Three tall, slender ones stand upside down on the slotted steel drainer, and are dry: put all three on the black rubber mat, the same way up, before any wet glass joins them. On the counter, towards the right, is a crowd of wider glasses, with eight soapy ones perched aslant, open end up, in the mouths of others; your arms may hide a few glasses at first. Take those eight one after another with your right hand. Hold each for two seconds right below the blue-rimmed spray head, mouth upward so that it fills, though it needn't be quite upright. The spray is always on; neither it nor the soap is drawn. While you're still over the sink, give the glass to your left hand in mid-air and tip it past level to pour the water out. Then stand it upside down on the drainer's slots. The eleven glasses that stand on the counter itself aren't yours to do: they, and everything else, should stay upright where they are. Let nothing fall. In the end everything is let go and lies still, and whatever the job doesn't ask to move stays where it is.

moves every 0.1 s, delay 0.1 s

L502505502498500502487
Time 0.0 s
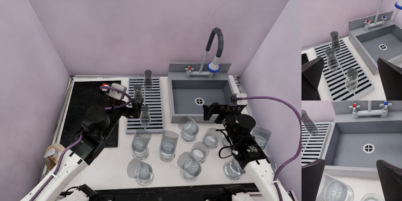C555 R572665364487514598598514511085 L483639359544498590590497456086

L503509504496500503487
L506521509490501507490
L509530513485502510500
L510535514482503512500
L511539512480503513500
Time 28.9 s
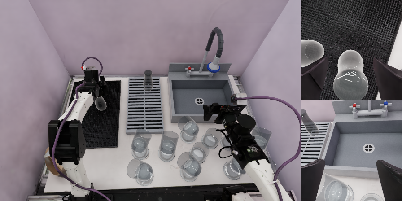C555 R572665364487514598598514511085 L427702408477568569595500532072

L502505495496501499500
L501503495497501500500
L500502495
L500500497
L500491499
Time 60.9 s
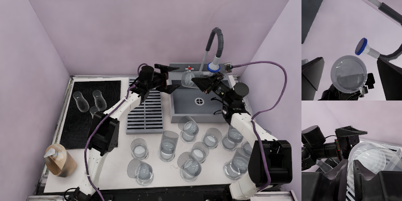C555 R551654394431485571555553565007 L537672411579523557490413548085

hold
R500498500
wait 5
L506498497500501499500
L513496493501501498500
L520494489
L524492486501501497500
L523493487
L518492491
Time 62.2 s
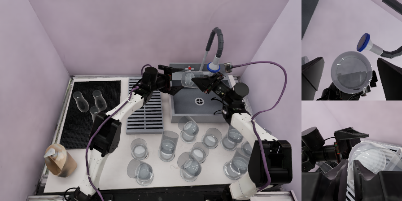C555 R551654394431485571555552565007 L543670407581521555490413548085

L512493496
L507493500500497498500
L505492500
L505492500500498500500
L508491498
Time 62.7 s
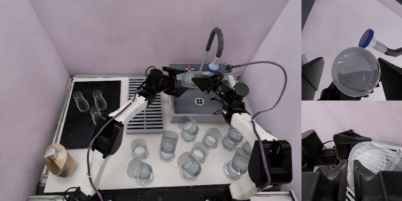C555 R551654394432485571555552565007 L547670404581520555489413548085

L509490496
L509490497500499501500
L506492498
L503493500
L501496502
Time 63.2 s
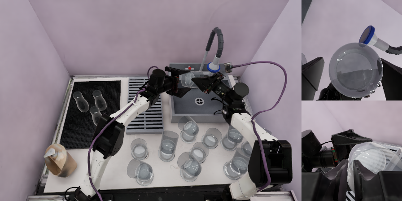C555 R551654394432485571555552565007 L550668403581520555489413548085

L500496503
L500495503
L500496502
hold
L500504501
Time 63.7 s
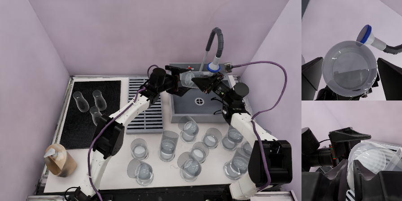C555 R551654394432485571555553565007 L550666403581520556489413548085

L501503500
hold
hold
hold
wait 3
L500501500500500500460
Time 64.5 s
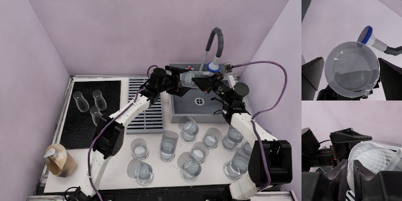C555 R551654394432484571555552565007 L550667403580521556490413548085

L500501500500500500460
L500501501500500500460
L500502500500500500460
L500502500500500500460
L500502500500500500460
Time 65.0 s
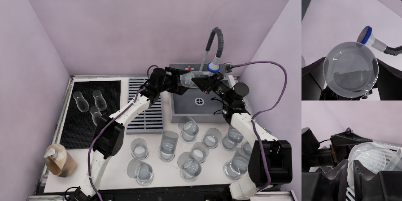C555 R551654394431485571555552565007 L550667403580521556489413548070

L500502500
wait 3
R500499500501500500540 L500502500
R500500500500500500540 L500502500
R500500500500500500540
R500508500497500500511
R500511500496500500506
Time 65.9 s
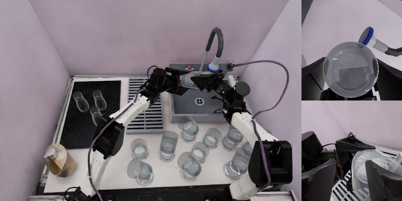C555 R551651394432482571555550567050 L550668403580522556490413549070

R500511500496500500500 L500497500
R500511500496500500500 L501497500
R500511500496500500500 L501497500
R500511500496500500500 L501497500
R500511500496500500500 L501497500
R500510500497500500500 L500497500
R503510499496500500500 L500497501
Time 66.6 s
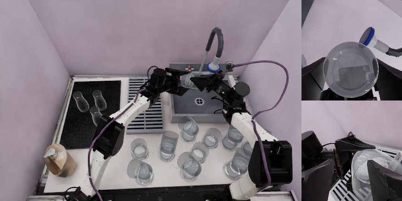C555 R551652394432483571555551566054 L550668403580522556490413549070

R506510497496500500500 L500497501
R518511489495500500500 L499497501
R529511481495500501500 L499497501
R528507468495500502500 L500498501
R520502458495499503500
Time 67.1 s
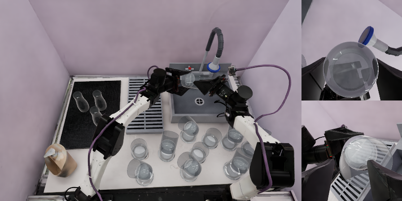C555 R558658391435488575558555560054 L550667403580521556490413548070

R506498463497497502500
R495501463495500503500 L500499501501500502490
R489509465491503504500 L500499501503500503490
R490516471489504505500 L500499501503500503490
R489516487486507505500 L501500501508499508490
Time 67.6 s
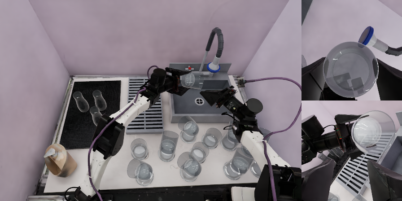C555 R561658376437490577559559555054 L550668403580521556490413547070

R489515504484510504500 L502500501512499512490
R488522518479513502500 L503501502516499516490
R489524526477515500500 L504501501518499519490
R492518529478516497500 L504504501519499521490
R494517530479517494500 L503509502519499523490
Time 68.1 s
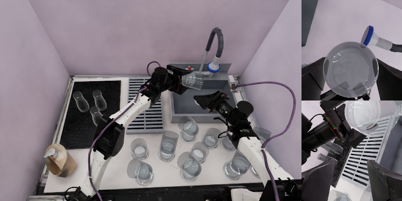C555 R555664375446505584562569536054 L550666404577522561501406533070

R496525524478517490482 L501513503518499525490
R496530519478517488482 L499514503518499525490
R498532512478516485487 L497515504517499526490
R500530508479515483500 L497514503517499526490
R502528502481514481500 L496512503517500526490
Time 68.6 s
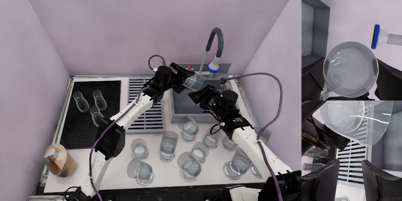C555 R551672381464531588574567506036 L551667404570525566524404511070

R504526498482513480500 L496511502517500526490
R505523493483512478500 L495512502516500527490
R505519492484511477500 L494512502516500527490
R505515489485509476500 L492512502515500528490
R506512487486508476500 L491512502515501528490
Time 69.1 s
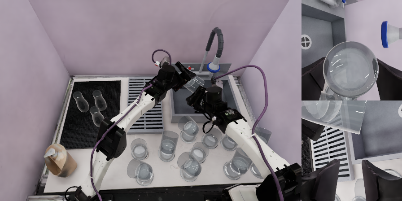C555 R551679378486555582587547484036 L550668405563529572549413491070

R508509484487507475500 L486513506514501528490
R510507483488507474500 L481514510514501528490
R511503483489506473500 L472517518513500528490
R512501483490505473500 L465520523512500528490
R512501487492504478500 L467519522509500523490
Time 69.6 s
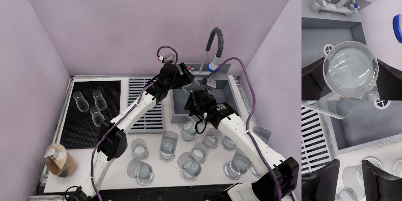C555 R552680372507566575595519474036 L546669406557532576570433475070

R513498486493504478500 L460519527509499522490
R514495485494503477500 L456517529509499523490
R511494488495503480500 L463516524508500520490
R511491487495502478500 L462518523507501521490
R512489487495502477500 L461518523507501522490
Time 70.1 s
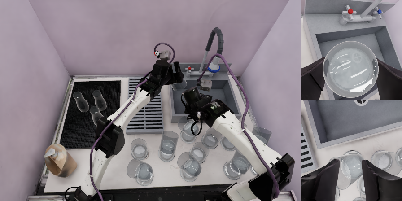C555 R555678365524567570596495472036 L533673415550534580583454468070

R511489489496501479500 L466518519506501520490
R510489489496501478500 L462519521505501520490
R510489488496501477500 L458519522505501520490
R508489490496501478500 L460519520504500519490
R500500491494500479500 L457522521503501520490
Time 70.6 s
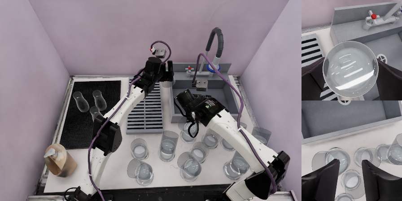C555 R557674361538563567593473473036 L521675423543535583590474464070

R493509492491500479500 L457525521503501521490
R490512494491501481500 L463526517502502520490
R486517494492501483500 L471530515501502517490
R489517494493502486500 L479531511500502513490
R490514494495503488500 L486532509499502510490
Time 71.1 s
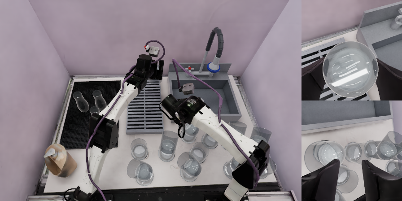C555 R553678358549562562586452481036 L508678430536537586593493464070

R491511496497503490500 L489531508499502508490
R492510497498503491500 L490526509499502506490
R495507497499502492500 L490520508500501505490
R496504499500502493500 L492517508500501504490
R496503500500502494500 L494517506
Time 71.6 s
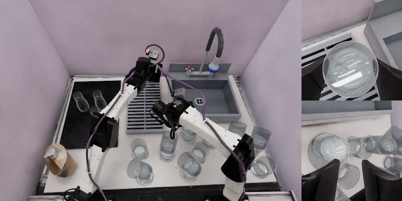C555 R549683356554562557581444483036 L505685432535540585593499463070

R495503500500501494500 L496519506
R495504500500501493500 L496521505
R495505499500501493500 L496522505
R496502500500501494500 L495519504
R498500501501501495500 L495516504
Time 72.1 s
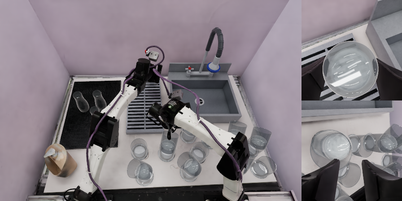C555 R547685355556561556579441484036 L505688433535539585593500463070

R500498502502501496500 L495512503
R500498502502501496500 L495511503
R500498502502501496500 L494511503
R500498502502500496500 L494511503
R500498502501500496500 L495511502
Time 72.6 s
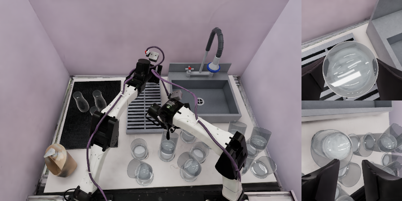C555 R547685355557560556578440484036 L505689433534539585593500462070

L497510501
L499507500
L502502499
L503498499
L502497499
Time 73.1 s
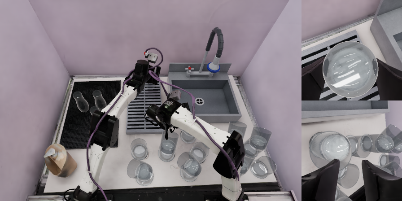C555 R547685355559558556576438483036 L503692434534541585593501462070

L502497499
L502497499
L501497499
L501497499
L501497499
L501497499
L501497499
R502503501 L500502503
R504506502 L498508507501500499490
R509513504500500501500 L499520511
R514518505499501501500 L500530515501500498490
R516518505 L499538516
R513508506501501503500 L497535512
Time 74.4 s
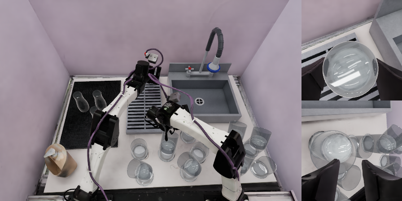C555 R548690355560558555575436484036 L505695436535539585592501461070

R512505506502500505500 L495529509
R511505505501500505500 L495519508
R512507504500500504500 L496513509502499498490
R511508504500500503500 L496513508502499498490
R510508503500500503500 L495516507
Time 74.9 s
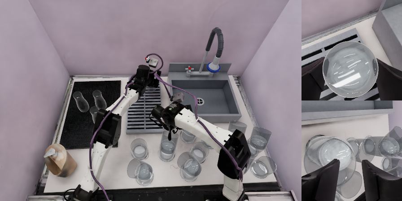C555 R552693358560558555576437483036 L505704438535539585592501461070

R508507502500500503500 L495519506
R509505502500500504500 L495518506
R510505502500500504500 L494518505
R510505501499500504500 L494516504
R507503501499500503500 L494513503
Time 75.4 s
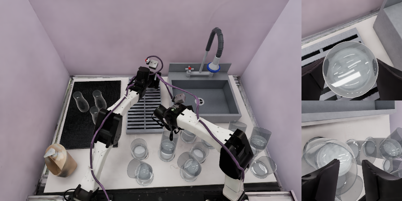C555 R554696359560558555576437483036 L505707439536539585592501461070

R504502500499500503500 L494510503
R503502498499500503500 L494508504
R504502498499500503500 L494508504
R504502498499500503500 L494507504
R504502498499500503500 L494508503
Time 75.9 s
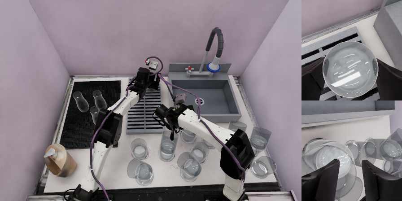C555 R555696359560558555576437483036 L505709439536539585592501461070

R503501498499500503500 L494507503
R502500499 L496505502
L499502501
hold
L502501499
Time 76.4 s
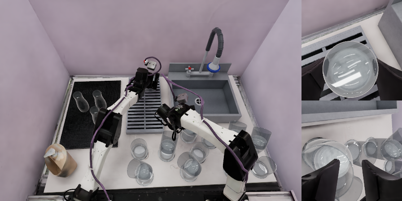C555 R556696359558560555578440483036 L503710440535539585593500462070

L502501499
L502501499
L502501499
L502501499
L502501499
L502501499
L502501499
R500500500500500499464 L501501499500500500516
R500500500500500499464 L501501499500500500516
R500500500500500499478 L501501499500500500515
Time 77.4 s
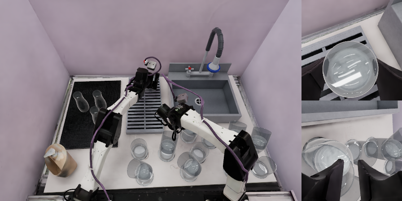C555 R556696359558560555578440484015 L503710440535538586593500462077

R500501500500500500495 L500504498
R500501500500500500494 L498506497
R499501500500500500494 L498507497497500502500
L498507497497500502500
L499507497497500502500
L498506497
R500495501501500500494 L498498498499500501500
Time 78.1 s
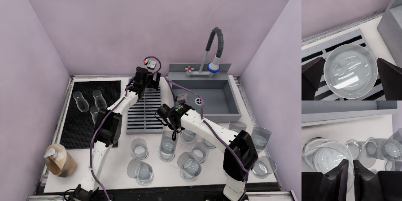C555 R556696359558560555578440483007 L503709441535537586593500463085

R500489501503500501494 L499488499501500500500
R502474501507500504494 L498467496
R503458500511500506494 L497446492504500499500
R504441499513500508494 L496426485503500498500
R505444499512500507494 L497423488505500497500
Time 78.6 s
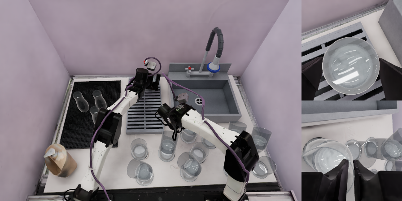C555 R556694358557560556579441482007 L503711439534542584593500463085

R504455500510500505494 L498430492507500496500
R505454499508500503494 L498428489506499496500
R505458501507501504494 L508439483502498492500
R505454505507502507494 L517440478499498488500
R505459506508503508494 L522438477500498485500
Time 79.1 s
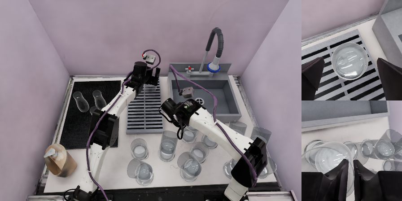C555 R556682358553560560583448479007 L502696435535541585593497463085

R509469511509505513494 L530438476500498481500
R511477514510506516494 L533443475499498479500
R510481513510505516494 L525451481500498481500
R509481519514506519495 L520458485498498480500
R507482523516505522495 L516462488497497477500
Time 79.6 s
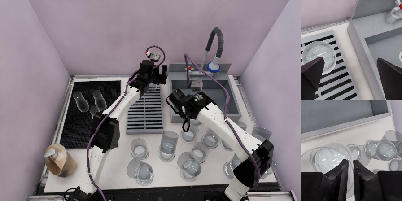C555 R560677362550564559586459470007 L514687427541539582591479465085

R508483528518506524494 L516465489495497474500
R508480533520506526495 L515466490494497473500
R506474536523504526495 L516466490493498472500
R505469537526503527495 L516466490493499471500
R504467541527502527495 L516466489492499470500
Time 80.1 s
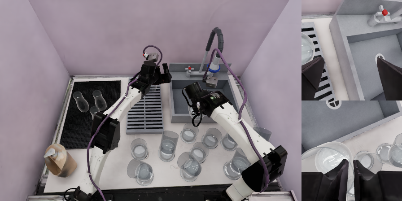C555 R567678369541568561589484458007 L520686424547539580584453473085

R504465545528501527495 L516466488492499470500
R504471551527501526495 L515464489492499472500
R504479555526501526495 L514460489493499473500
R501480550524500522495 L511458491496500477500
R504484548522501520495 L509460491497500478500
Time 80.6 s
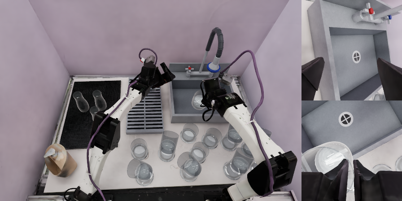C555 R574679380530566569586513451007 L526686421555538575568428486085

R507488548520502519495 L508462491497500480500
R513495549519503519495 L508462491496500480500
R509493542517502515495 L506462493499500484500
R508494542516502513495 L505462493498500483500
R506491546517501513495 L505464492497500483500
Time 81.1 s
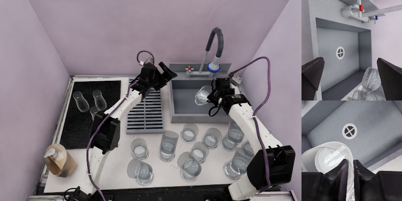C555 R582686389525566571579528446007 L529685419560536572554416496085

R509491551517501513495 L506464491496500482500
R508495556515501511495 L506463491495500481500
R505494556514501509495 L506461491495500481500
R497485556515499507495 L505461491496500481500
R494471551517498507495 L503462492498501485500
